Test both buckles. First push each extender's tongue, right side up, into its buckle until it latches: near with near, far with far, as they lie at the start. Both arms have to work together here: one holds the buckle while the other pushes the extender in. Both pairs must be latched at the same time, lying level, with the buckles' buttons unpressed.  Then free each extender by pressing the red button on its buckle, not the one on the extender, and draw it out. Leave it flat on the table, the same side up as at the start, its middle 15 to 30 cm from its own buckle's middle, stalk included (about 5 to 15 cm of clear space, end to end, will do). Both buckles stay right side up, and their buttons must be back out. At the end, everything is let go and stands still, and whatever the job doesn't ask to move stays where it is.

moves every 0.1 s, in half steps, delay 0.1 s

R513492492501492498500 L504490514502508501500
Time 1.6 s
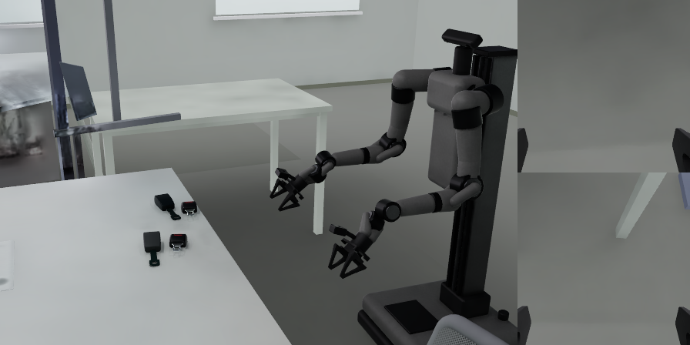C520 R516733795425565486467482593089e632683825 L560737668434567467473520594090e669683711

R528480480501484498500 L507478523502514501500
R546472469499472496500 L515470537503522499500
R561476463499468491500 L520468542503528497500
R550484476502474494500 L519476533503524497500
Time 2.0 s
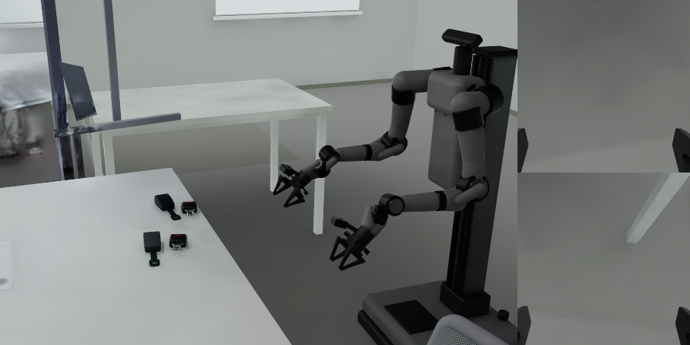C520 R524726790430566474451482585089e635682832 L561730676429568481489517598090e675682708

R549482474502474494495 L519476532503522497500
R558478464501468492495 L519470544505526497500
R548478469500474494500 L517472539503522499500
R549480474502474494500 L519474533503522499500
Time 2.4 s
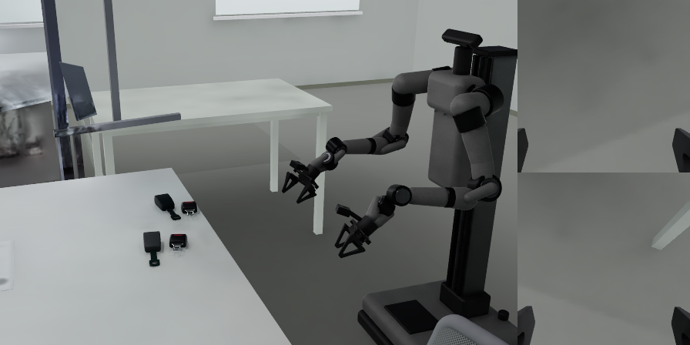C520 R532721785436568463438483576084e637680841 L563724683427568492503515599090e681680703

R559476467500468494500 L519472544505528497500
R552480471500474494500 L515474537503524499500
R549480474502476494496 L516472535503522499495
R560476465501468492496 L519468544505526497495
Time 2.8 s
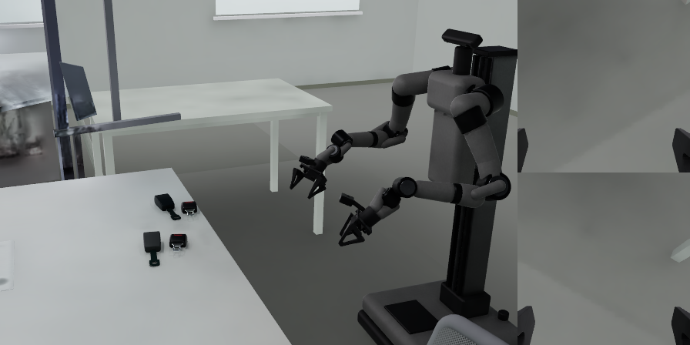C520 R543716778448570451422485561081e638675849 L567717693428568510523511597086e686677697

R550478470500472494500 L517472537503522499500
R548480476502474494500 L516472535501524498500
R559474467501470492500 L519468546505528497500
R550472470500474494500 L515470539503524499500
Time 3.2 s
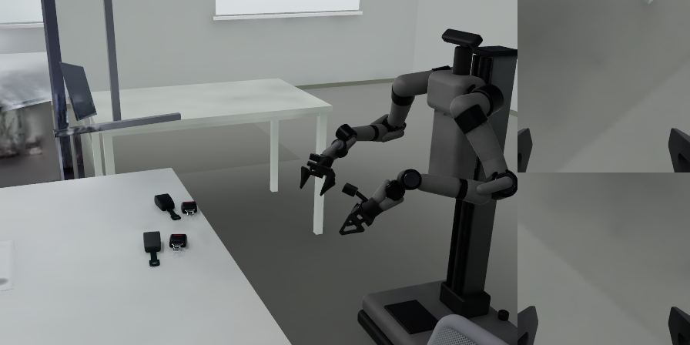C520 R552712773460572443412488547080e637671854 L570713701431569523538507592085e688673693

R546474475502474494495 L512466535502522501500
R554470469502470494495 L514462542504528501500
R547472471499474496500e474456527 L511464537504524501500
R547472473499474496500e470452526 L510466533500522500495
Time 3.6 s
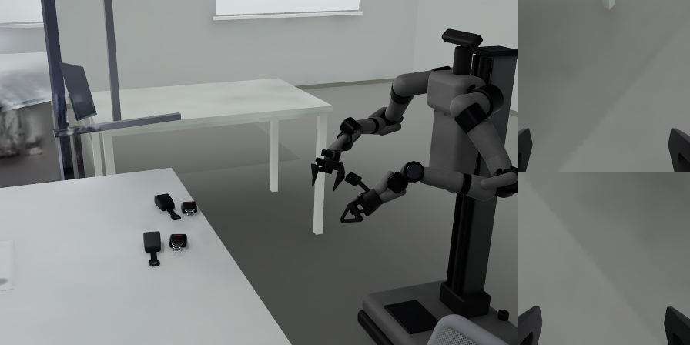C520 R562706768474573437405492530075e634664859 L572707709436568536553505585085e689669688

R549468474501470496500 L514460542503526499495e495460465
R542470474501474496500 L510462539502524501500e494460467
R545470473501474496495 L510462533502524501500
R556468470500468494495 L515462543504528499500
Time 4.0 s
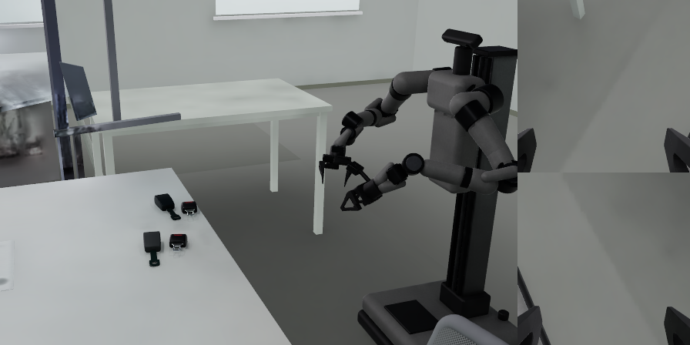C520 R573700762491574434401496509072e628655863 L575699718445567550568501573079e688663682

R547468473499474496500e469450511 L513466538504524501500
R534472480501478498500e468448506 L509470530501520503500
R529474482502480501500 L512474529502518501500e490466478
R526476483501482498500 L509472530502518501500e488464477
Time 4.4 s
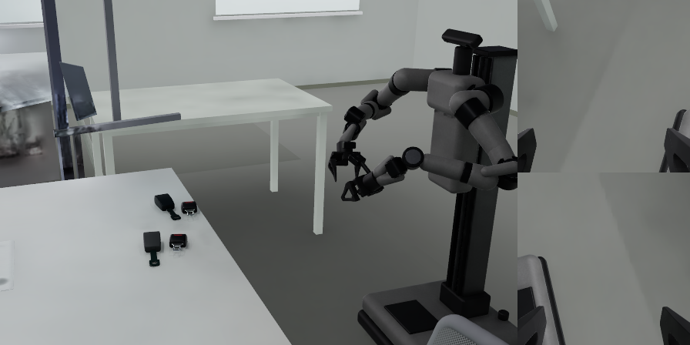C520 R579696758501574433400497495070e624649864 L578695725452565559577499564079e687659680

R528484484501484498500 L505476516497514501500
R521486486501488498500e481464500 L502480513499510502500
R519486487498490499500e479460501 L504486514500510500500
R504486495499492502500 L504488512500508500500e494476487
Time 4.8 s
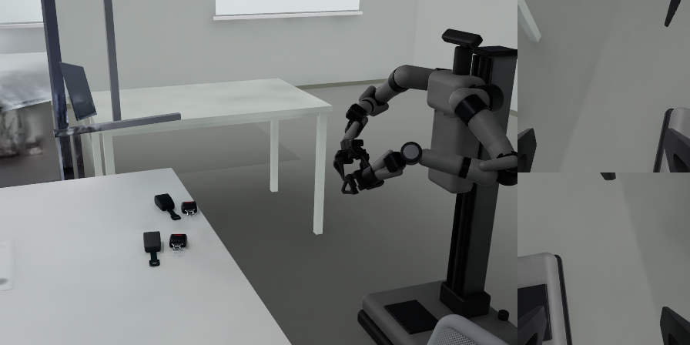C520 R586693755510574433401500485070e622645863 L579691729457565563582499558079e685655677

R503492497502494501500 L503486509500506500500e494472485
R515494494501492498500 L501486503499506502500
R513492494501492498500e486468498 L499490502
R513492494501494498500e482462496 L503494505500506500500
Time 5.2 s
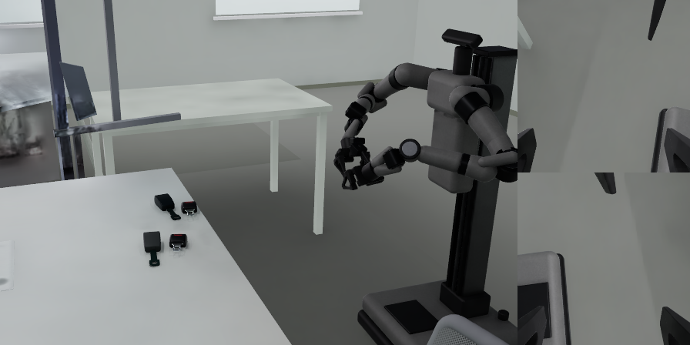C520 R588692754514574434402501480070e620641863 L579689731459564565584500554079e684652676

R498492499 L503496503e494482492
R492494499 L500494500e496482492
L498496493
L497498495
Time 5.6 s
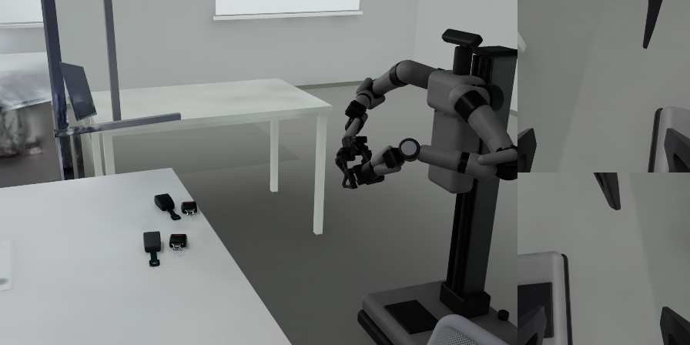C520 R587691754514574434402500479070e618638863 L580688732461564566586499551079e684650675

L497500495
L497498495
hold
hold
hold
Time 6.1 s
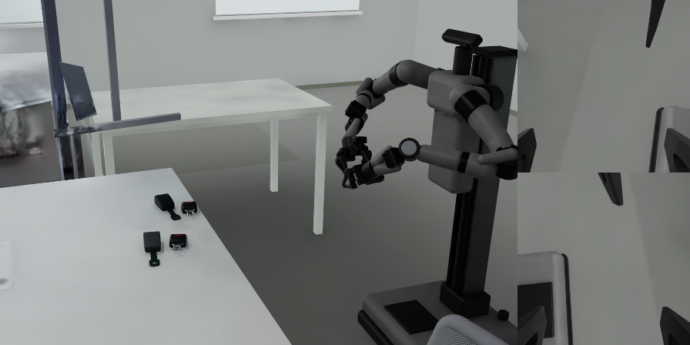C520 R587691754514574434402500479070e618638863 L580688731461564566586499552079e683650675

hold
B505499499
B510499499
B515499499
B518498499
B519498499
B519498499
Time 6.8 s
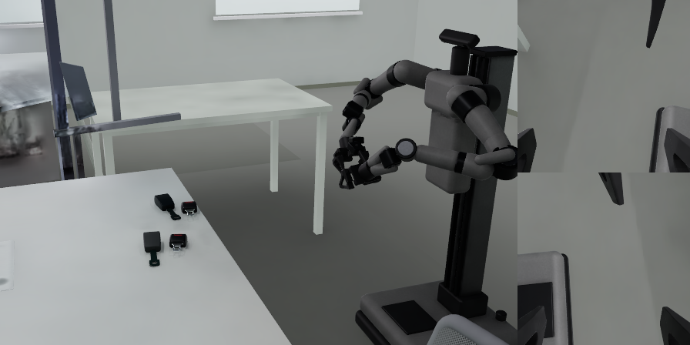C520 R583691753514574434402500479070e614638862 L575688730461564566586499552079e679650674

B519498499
B519498499
B519498499
B519498499
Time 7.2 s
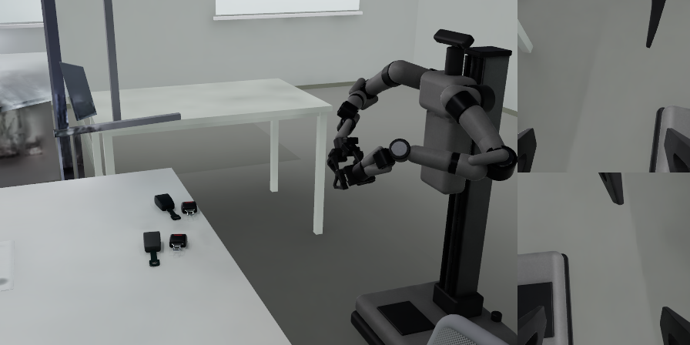C520 R579691752514574434402500480070e610638861 L571688729461564566586499552079e675650673

B519498499
B520498499
B520498499
B520498499
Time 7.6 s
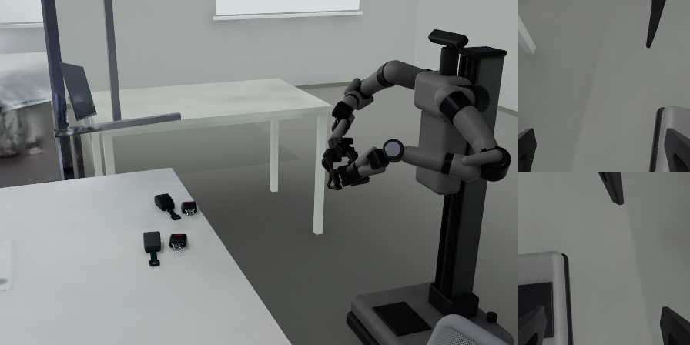C520 R574691750514574434402500480070e605638860 L566688728461564566586499552079e670650671

B519498499
B519498499
B519498499
B519498499
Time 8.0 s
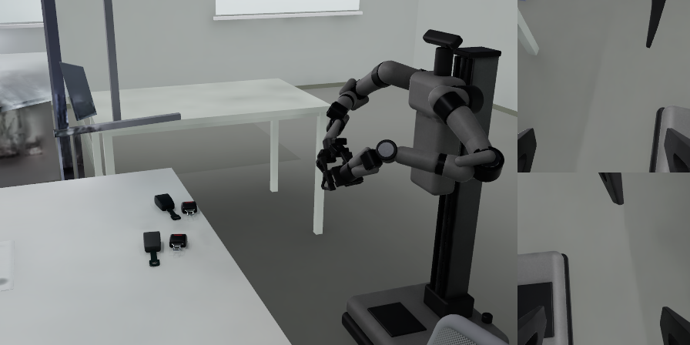C520 R569691749514574434402500480070e600638859 L561688727461564566586499551079e664650670

B519498499
B519498499
B519498499
B519498499
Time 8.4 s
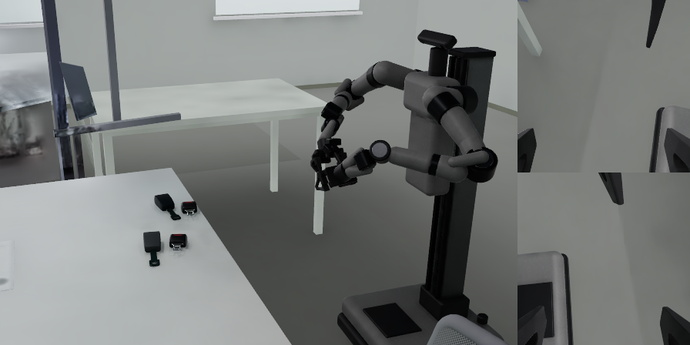C520 R564691748513574434402500480070e595638857 L556688726461564566586499551079e659650669

B519498499
B519498499
B519498499
B519498499
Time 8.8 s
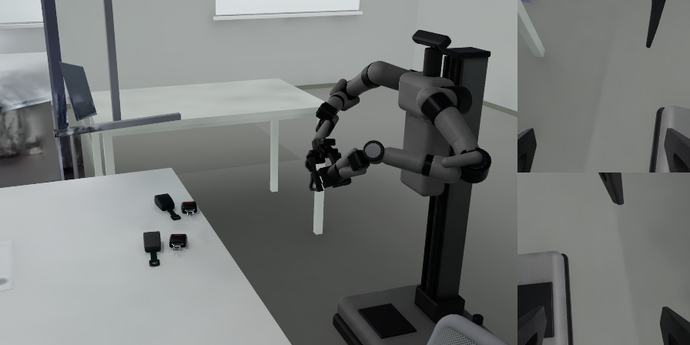C520 R559691747513574434402500480070e590638856 L551688725461564566586499551079e654650668

B519498499
B519498499
B519498499
B519498499
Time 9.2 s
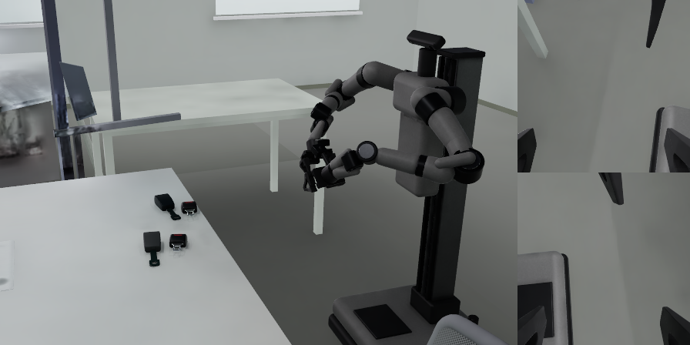C520 R553691746513574434402500480070e585638855 L545688724461564566586499551079e649650666

B519498499
B519498499
B519498499
B519498499
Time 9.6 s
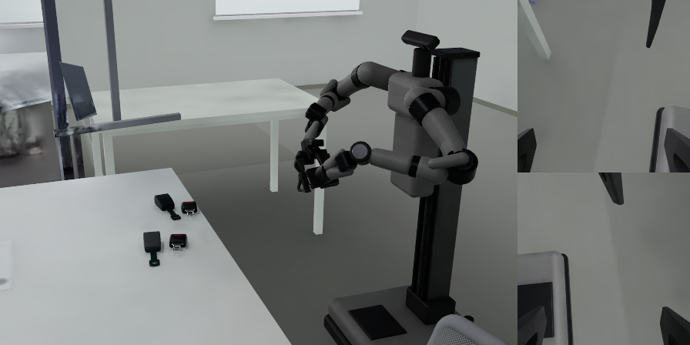C520 R549691745513574434402500481070e581638854 L541688723461564566586499551079e644650665

B519498499
B519498499
B519498499
B519498499
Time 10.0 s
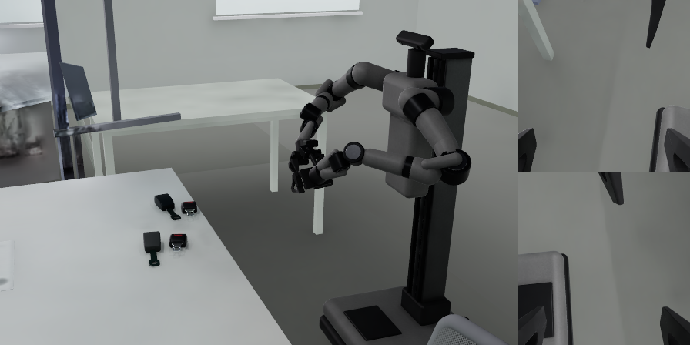C520 R544691744513574434402500481070e576638853 L536688722461564566586499551079e639650664

B519498499
B519498499
B519498499
B519498499
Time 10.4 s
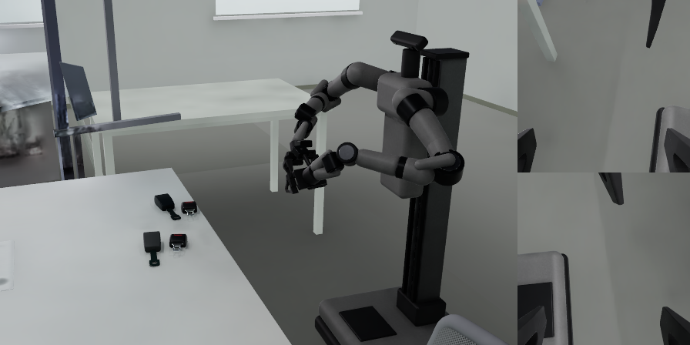C520 R538691743513574434402500481070e571638852 L530688720462564566586499551079e633650663

B519498499
B519498499
B519498499
B520498499
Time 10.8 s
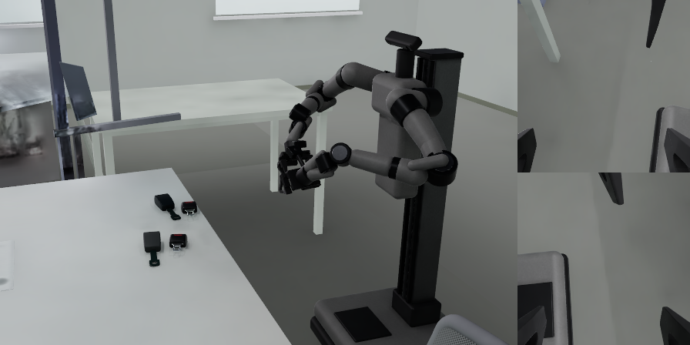C520 R533691742513574434402500481070e566638851 L525688719462564566586499550079e628650661

B520498499
B520498498
B519498499
B519498499
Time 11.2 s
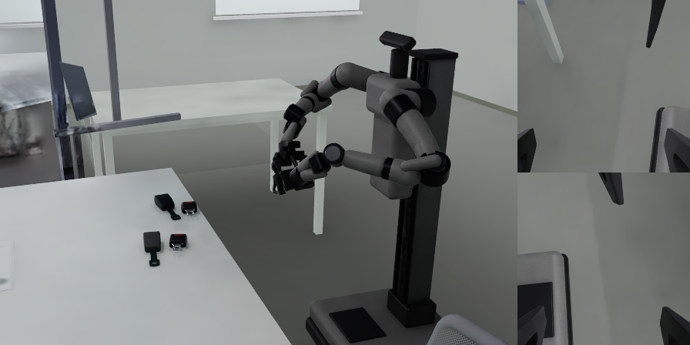C520 R529691741513574434402500481070e561638850 L521688718462564566586499550079e624650660

B519498499
B519498499
B519498499
B519498499
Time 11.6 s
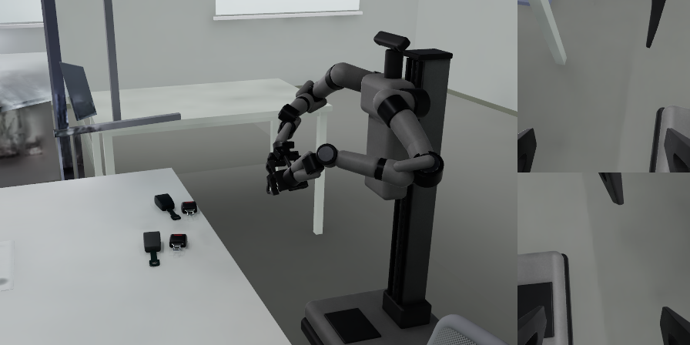C520 R524691740513574434402500481070e557638849 L516688717462564567586499550079e619650659

B519498499
B519498499
B519498499
B519498499
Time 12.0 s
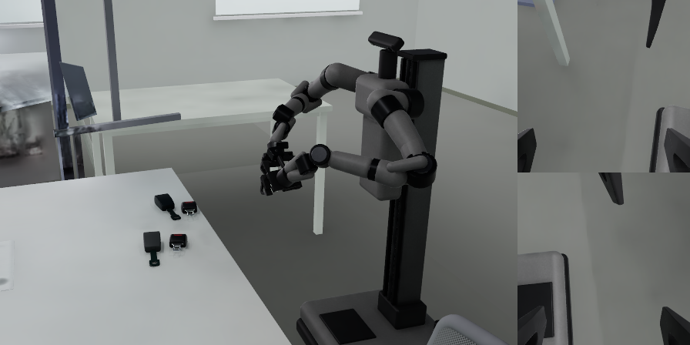C520 R519691739513574434402500481070e552638847 L511688716462564567587499550079e614650658

B519498499
B519498499
B519498499
B519498499
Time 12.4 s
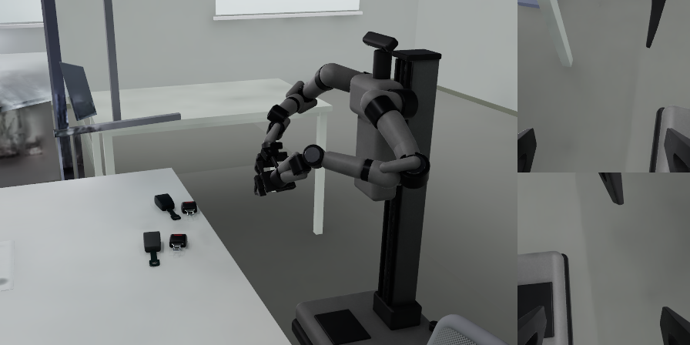C520 R514691738512574434402500482070e547638846 L506688715462564567587499550079e608650657

B519498499
B519498499
B519498499
B519498499
